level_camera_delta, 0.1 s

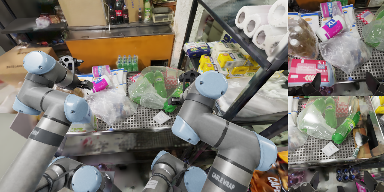R 172 528 400, 1 89 46, 100 0 -2, 88. L -330 523 503, -1 88 48, 100 1 -1, 87. Camera 940, -1 76 65, 100 2 0

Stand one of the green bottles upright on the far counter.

R539508590495500501500
